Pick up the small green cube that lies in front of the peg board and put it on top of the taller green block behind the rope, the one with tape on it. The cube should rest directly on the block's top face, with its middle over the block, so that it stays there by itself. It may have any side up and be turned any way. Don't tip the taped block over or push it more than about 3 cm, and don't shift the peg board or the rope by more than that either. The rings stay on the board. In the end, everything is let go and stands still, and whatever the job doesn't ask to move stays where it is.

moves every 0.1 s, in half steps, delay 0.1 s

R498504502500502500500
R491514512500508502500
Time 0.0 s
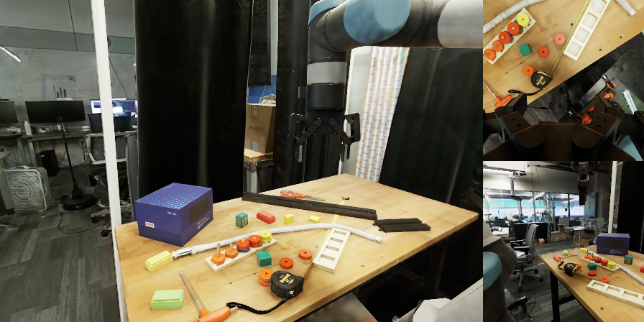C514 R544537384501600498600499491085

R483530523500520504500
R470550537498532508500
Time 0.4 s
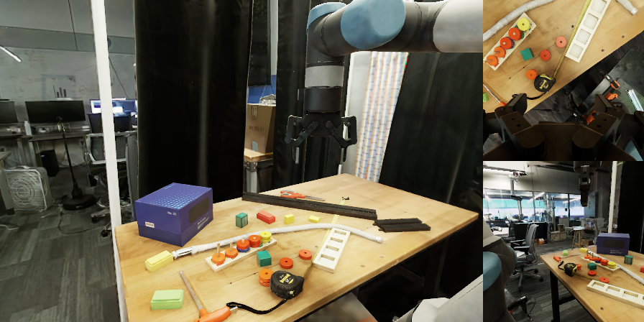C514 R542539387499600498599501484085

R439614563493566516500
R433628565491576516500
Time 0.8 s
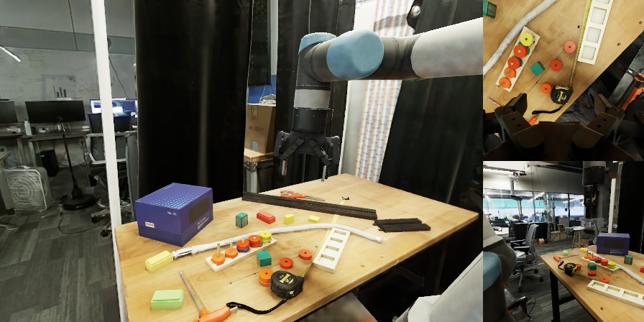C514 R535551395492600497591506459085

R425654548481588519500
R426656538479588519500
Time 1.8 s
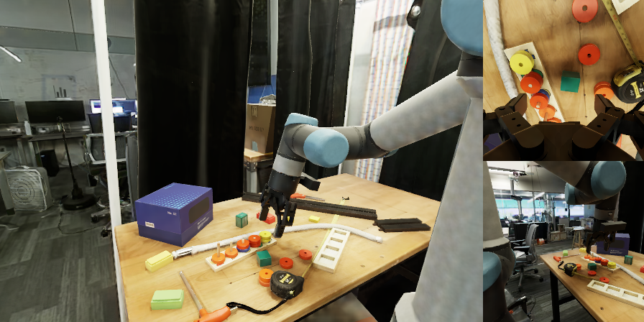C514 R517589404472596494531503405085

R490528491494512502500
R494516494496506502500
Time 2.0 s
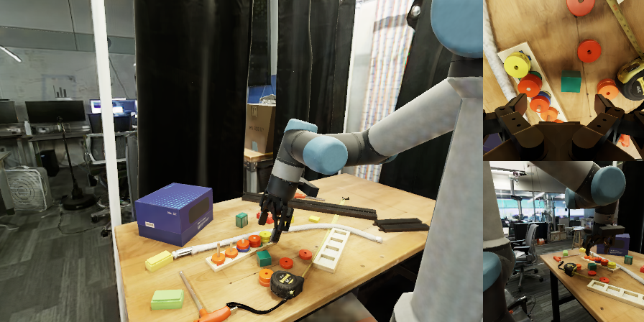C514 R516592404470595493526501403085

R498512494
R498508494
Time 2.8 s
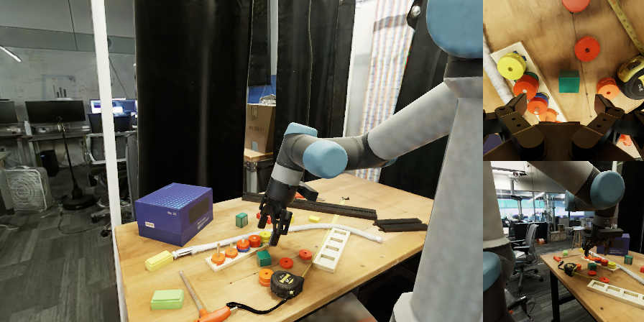C514 R515594403470595492524500403085

hold
R500508498500500500473
R500518494500500500473
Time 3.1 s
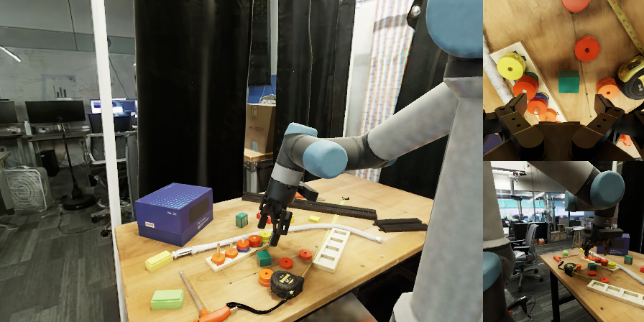C514 R515594403470595492524500403085

R501524490500500500473
R501528490
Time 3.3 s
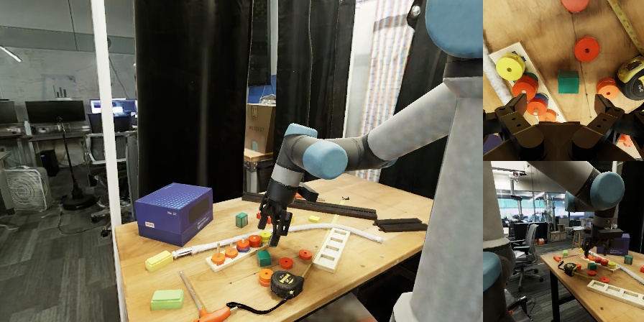C514 R515595403470595492524500403080

R498530492500500500484
R498528492
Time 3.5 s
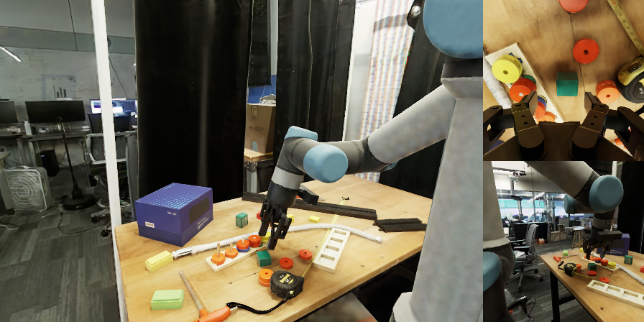C514 R515596402470595492524500403059

R496526494
R496524494
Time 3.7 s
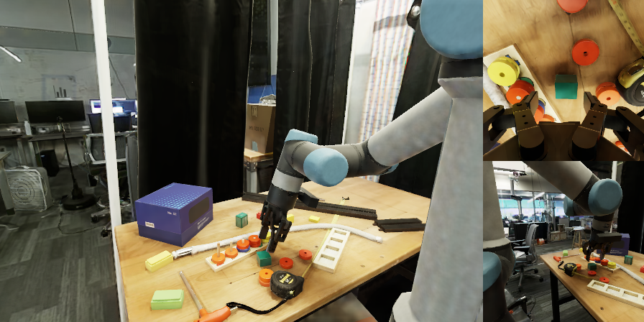C514 R515598402470595492524500403058

R496522496
R496520496
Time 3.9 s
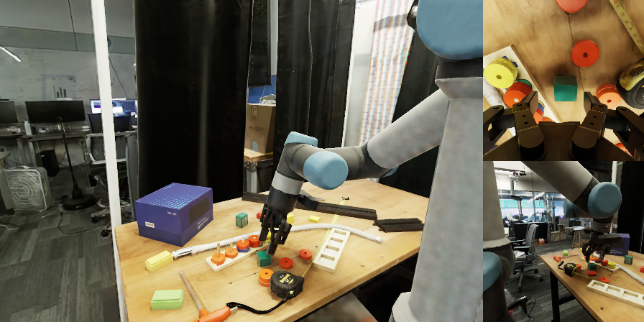C514 R515600402470595492524500403058

R496518496
R496516496
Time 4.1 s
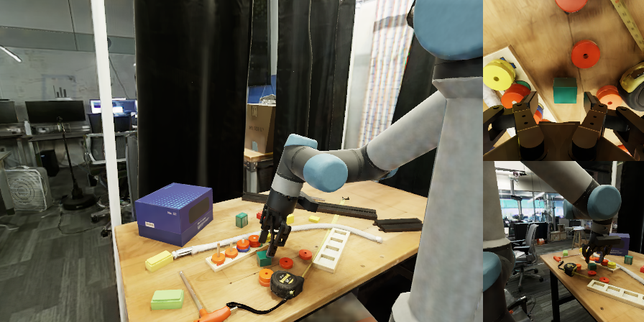C514 R515601402470595492524500403058

R496516496
R496514496
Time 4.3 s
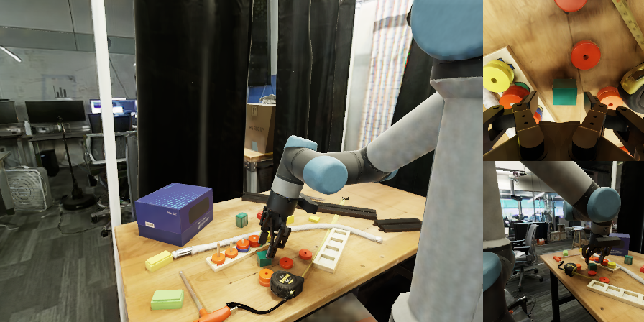C514 R515602401470595492524500403058

R496512496
R496510498
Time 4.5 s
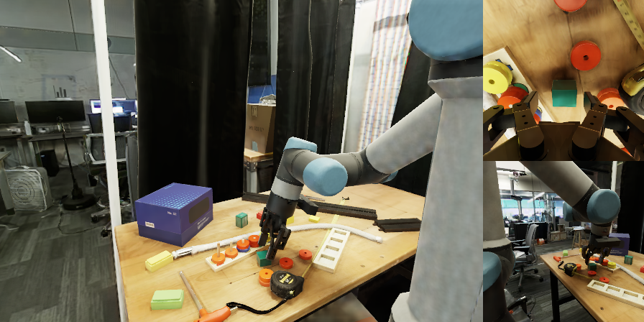C514 R515603401470595492524500403058

R496510498
R496508498
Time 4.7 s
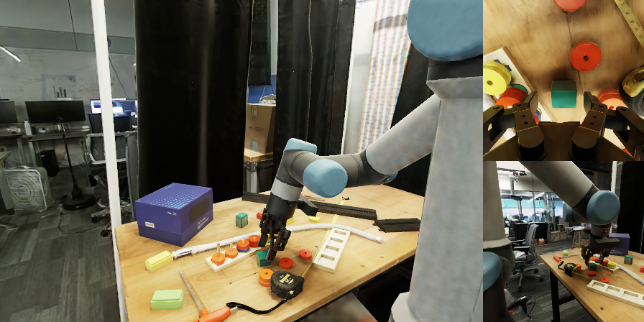C514 R515603401470595492524500403058

R496508498
R496508498
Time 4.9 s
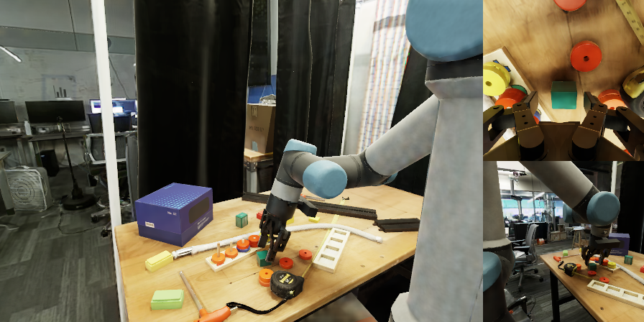C514 R515604401470595492524500403058

R496508498
R496508498
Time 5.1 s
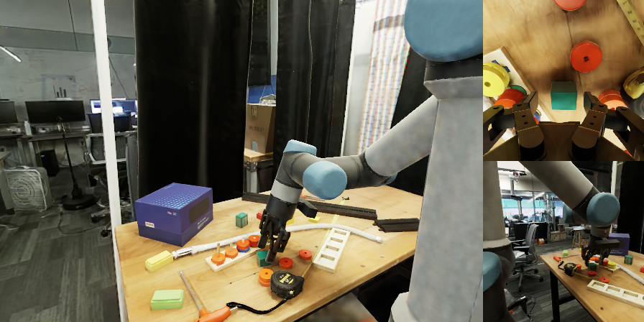C514 R515604401470595492524500403058

R496508498
R496508498
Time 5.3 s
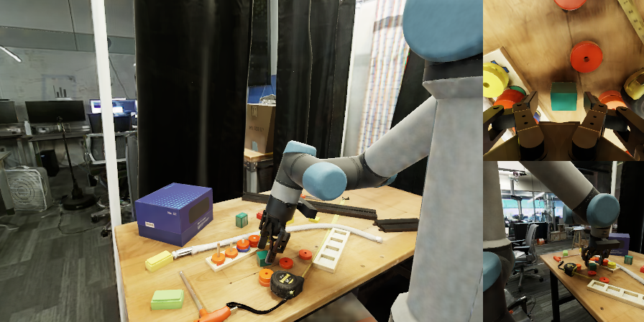C514 R515605401470595492524500403058

R496508498
R496508498
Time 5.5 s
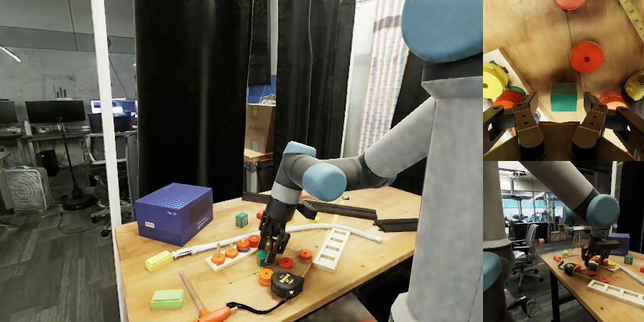C514 R514605401470595492524500403058

R496506500
R498504500
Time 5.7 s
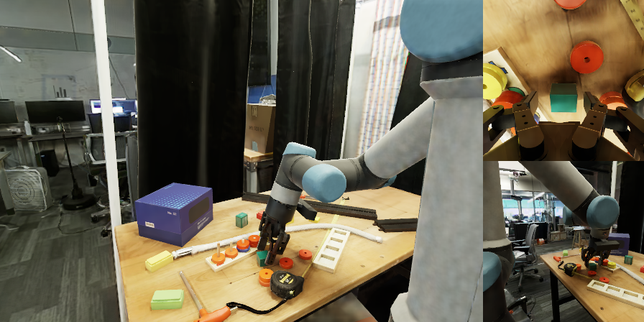C514 R514606401470595492524500403058

hold
hold
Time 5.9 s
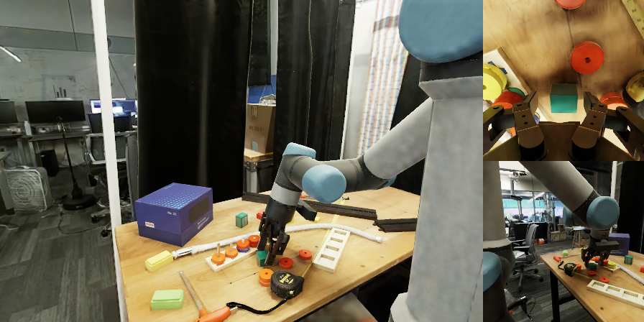C514 R514606401470595492524500403058

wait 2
R498500498500500500460
R498500498500500500460
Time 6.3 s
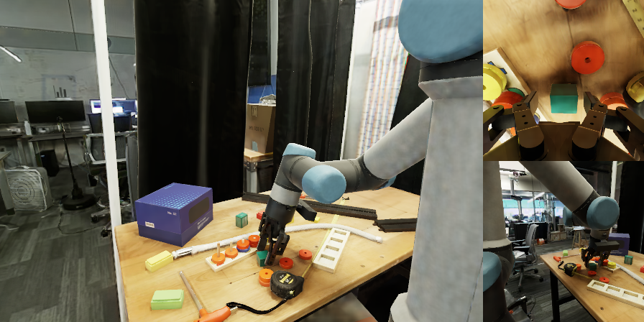C514 R514606401470595492524500403058

R498500498500500500460
hold
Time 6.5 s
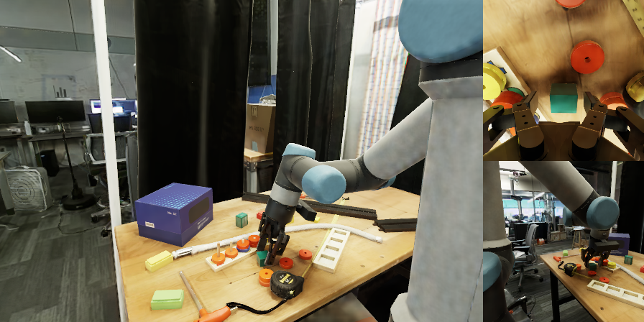C514 R514606401470595492524500403053

R500500500500500500460
R500500500500500500467
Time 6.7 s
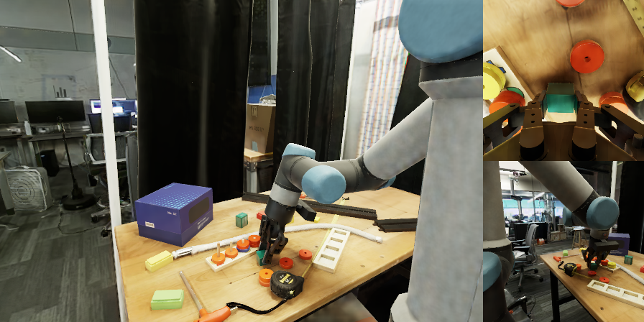C514 R514606401470595492524500403032

R500500500500500500469
R500500500500500500469
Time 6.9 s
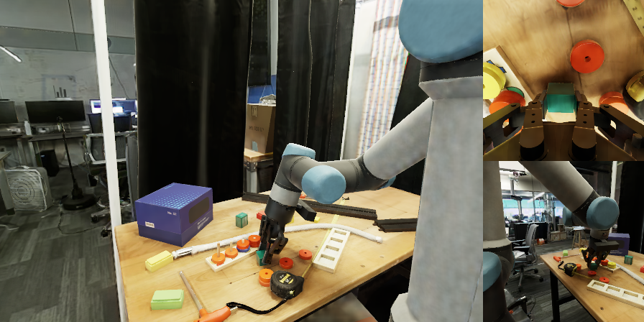C514 R514606401470595492524500403032

R500500500500500500469
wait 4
R502488502
R504476502
R504464504
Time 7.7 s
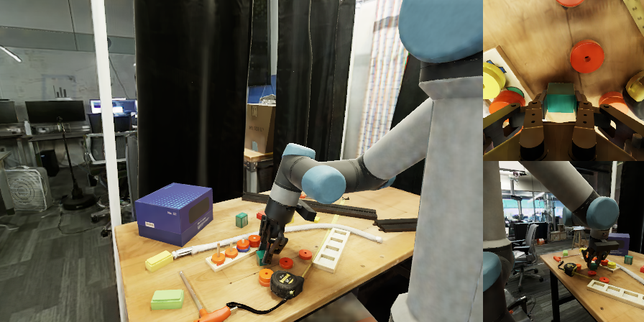C514 R514606401470595492524500403032

R506454506
R506448508
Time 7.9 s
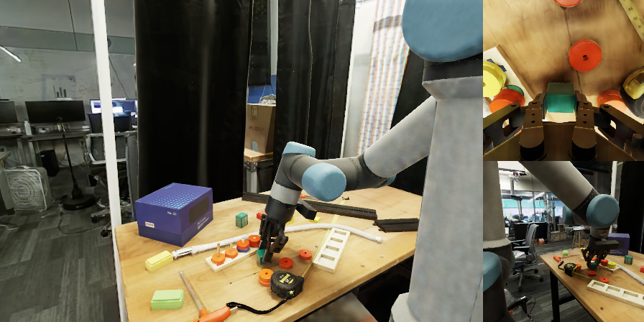C514 R514605400470595492524499403031

R506448508
R501448510
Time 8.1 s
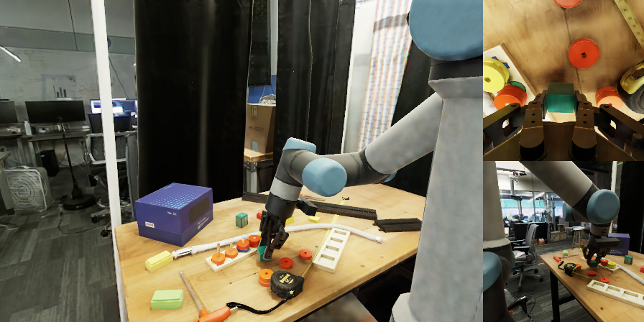C514 R514602400470595492524499403031

R499448510
R497446512
